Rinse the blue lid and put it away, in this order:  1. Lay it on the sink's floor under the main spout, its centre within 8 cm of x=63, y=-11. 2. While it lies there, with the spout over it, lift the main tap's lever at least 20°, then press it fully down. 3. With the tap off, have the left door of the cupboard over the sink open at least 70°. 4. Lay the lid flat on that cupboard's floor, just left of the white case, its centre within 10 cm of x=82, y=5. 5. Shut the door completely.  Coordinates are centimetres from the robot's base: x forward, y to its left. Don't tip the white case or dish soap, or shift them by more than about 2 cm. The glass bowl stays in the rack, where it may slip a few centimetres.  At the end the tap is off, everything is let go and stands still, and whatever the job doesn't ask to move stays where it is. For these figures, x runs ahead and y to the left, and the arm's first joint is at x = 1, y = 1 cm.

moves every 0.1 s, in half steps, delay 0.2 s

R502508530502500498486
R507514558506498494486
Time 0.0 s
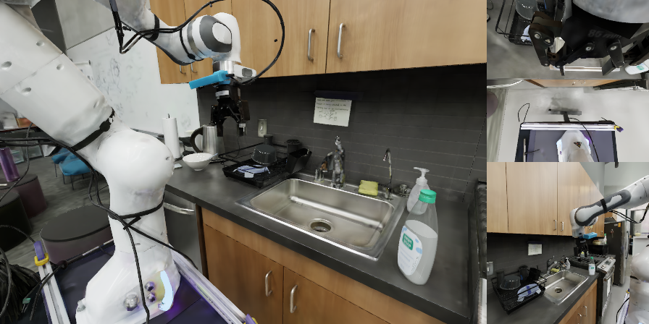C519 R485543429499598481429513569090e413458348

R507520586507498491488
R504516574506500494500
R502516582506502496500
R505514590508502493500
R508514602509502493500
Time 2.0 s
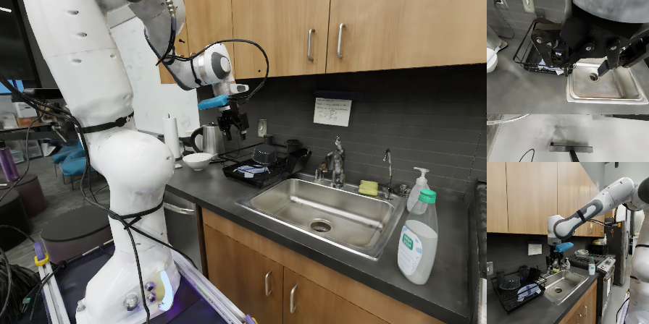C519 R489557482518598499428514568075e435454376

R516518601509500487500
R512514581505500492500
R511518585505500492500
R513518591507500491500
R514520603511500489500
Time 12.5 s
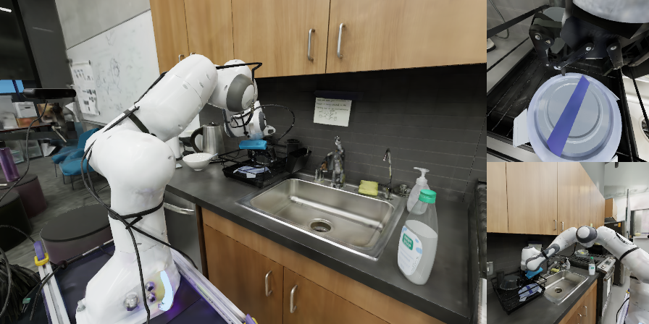C519 R520605544517598515414507550070e477501426

R522446420466528479460
R527450412464534473460
R527452408463536469460
R529454407463536467466
R523458406467536468476
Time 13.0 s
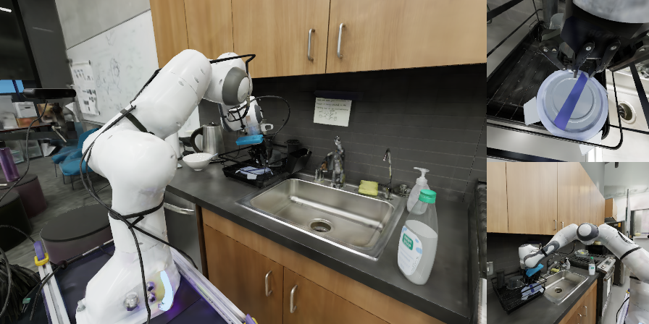C519 R521602532524597493421523557024e474498427

R519460408470534470487
R515460433480526475500
R502466444488518481500
R492472450495512486500
R488476449497508488500
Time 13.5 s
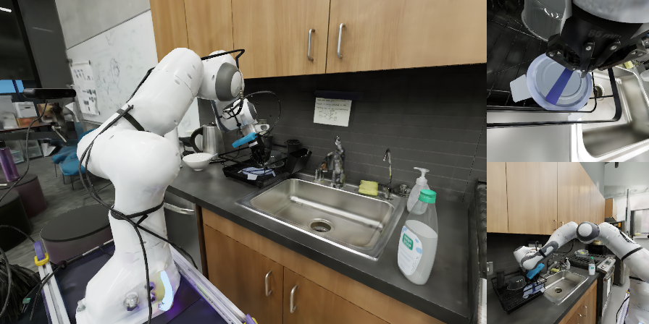C519 R521601517533590472435543562000e468495429

R486486451497506490500
R487494459499506490500
R489500467501504492500
R492504471502504494500
R494510474502504494500
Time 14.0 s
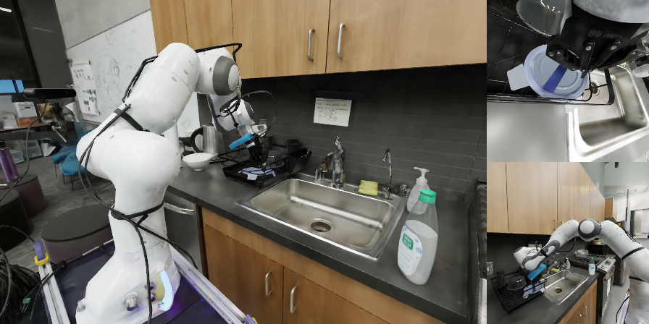C519 R519600513534589470437546562000e467492427

R494516476500506496500
R494522476500506496500
R494526476500506496500
R494526476500506496500
R494526476500506496500
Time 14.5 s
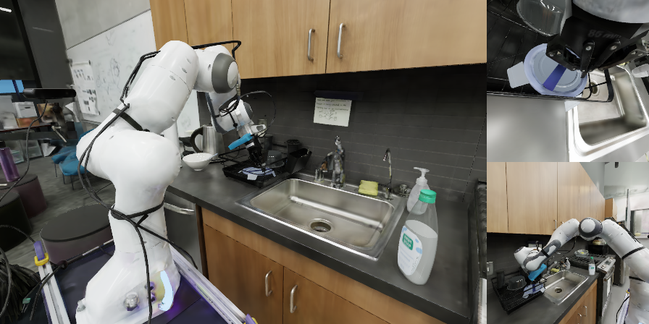C519 R519601513535589470437546563000e467491427

R494526476500506496500
R494526476
R494526476
R494526476
R494526476
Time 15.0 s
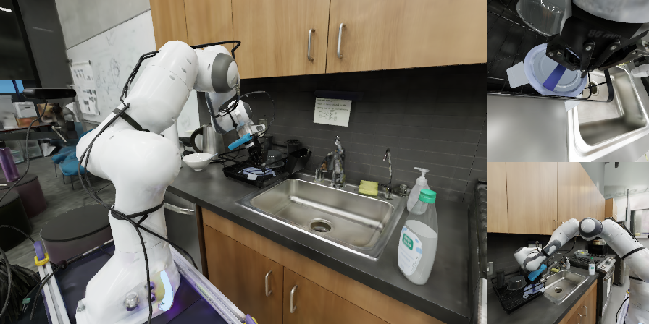C519 R519601513536589470437546563000e467491427

R494526476
R494526476
R494526476
R494526476
R494526476
R494526476
R495532486502504500500
R494536494504504504500
R496538504508504505500
R499538516515502507500
R502540526521502510500
R503540536525502514500
R501540538527502518500
R499540538530500520500
R500500500500500500500
R500500500500500500500
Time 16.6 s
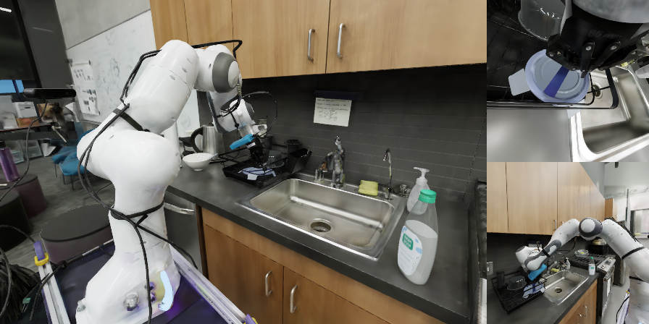C519 R520601516535591477436541565000e468491426

R494498480494500498500
R492498481494500496500
R495498482e494492496
R495498482
R495498482
R495498482
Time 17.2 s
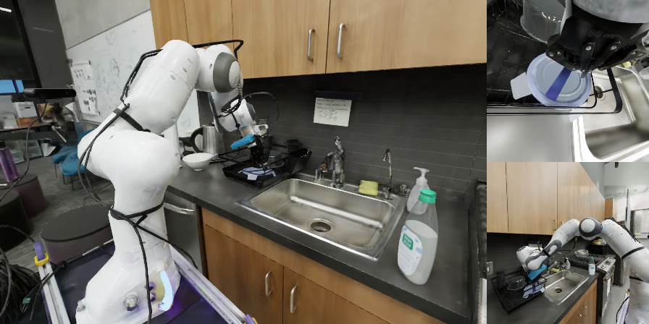C519 R521601517534591479436540565000e468491426

R495498482
R499482490494502496500
R506466498492502497500
R525468512487504493500
R545468531483504489500
R562472553483504485500
R571478563483504483500
R559482558489502485500
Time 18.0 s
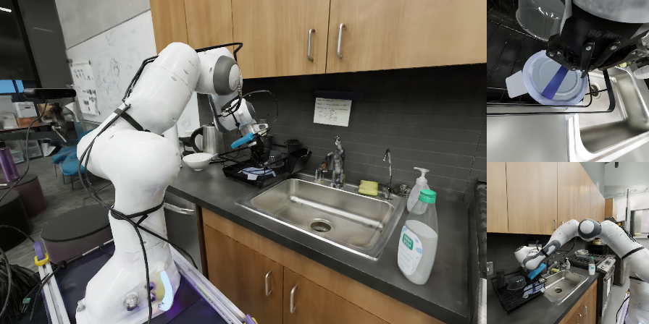C519 R523599516536589470438546563000e468496429

R552492546493502487500
R547496534495500488500
R540488525497500490500
R533490517499500492500
R529496512500500494500
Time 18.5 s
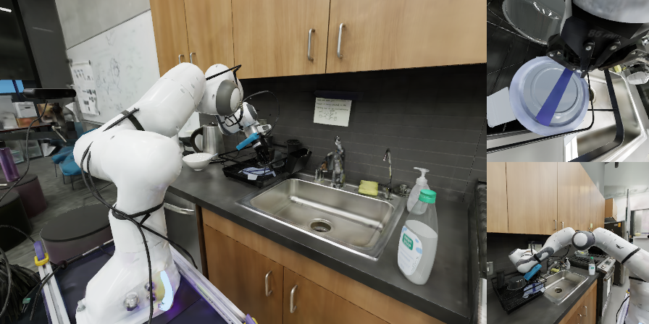C519 R530602521540585465440553560000e467509436

R527502506500500494500
R523502506
R522506502
R522512500
R524516498
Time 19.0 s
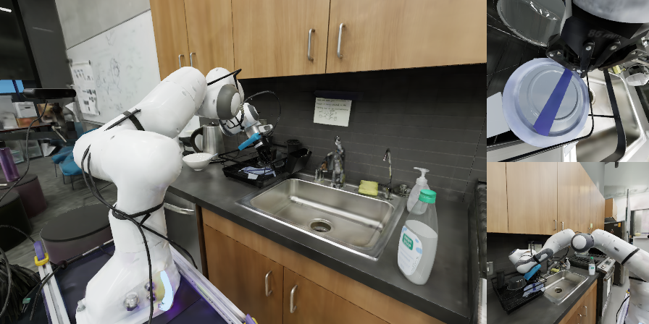C519 R532602522540584464441554560000e468511436

R524520498
R524520498
R522520498
R520520498
R518520501
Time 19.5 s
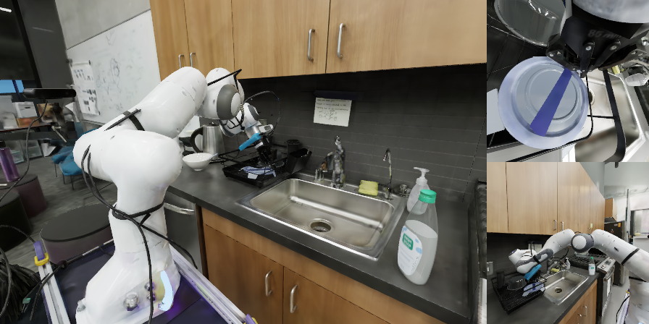C519 R533602521541584464441554560000e468511436

R518520501
R518520501
R518520501
R518520501
R518520501
R518520501
R518520501
R518520501
R518520501
R515496509504498494500
R512474519507494489500
R518476523507494489500
R520478523507496491500
R519488515505498492500
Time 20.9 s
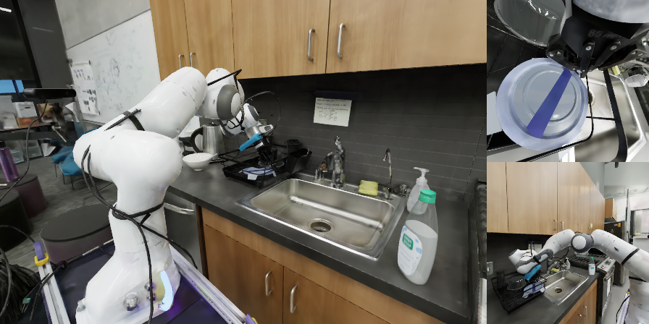C519 R533602523543584466441555559000e468512437

R519498511506498494500
R517498509506498494500
R512500505506500494500
R512498501504500494500
R510494499506502494500
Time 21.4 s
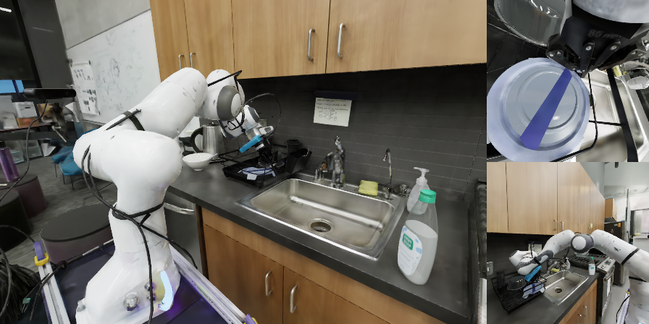C519 R534605523543584467440554559000e468512437

R504490498506502494500
R500488496506502494500
R493484492506502494500
R490480495506502496500
R490478495506502496500
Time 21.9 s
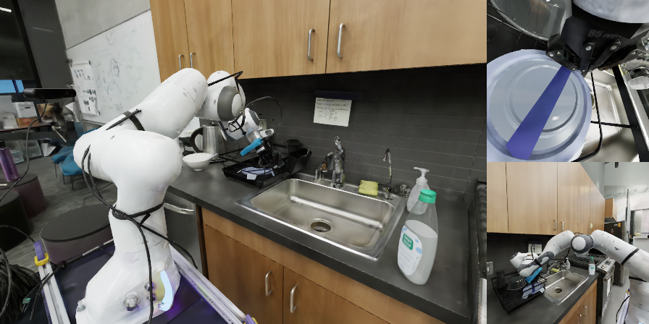C519 R535608522545583467441555558000e468512436

R488478495506504496500
R488478497504504496500
R488478497504504498500
R490478497
R490478499
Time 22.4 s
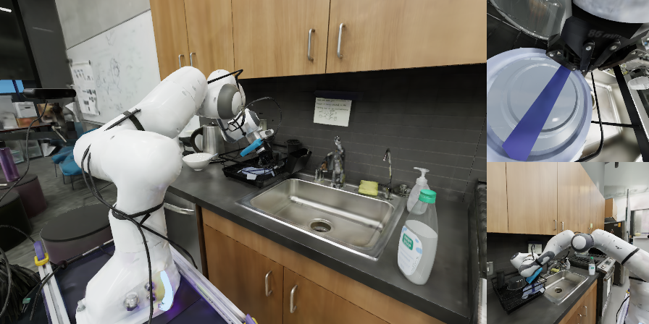C519 R535607521545583467441555559000e468510436

R494480498
R498484500
R504488502
R508494501
R510498501
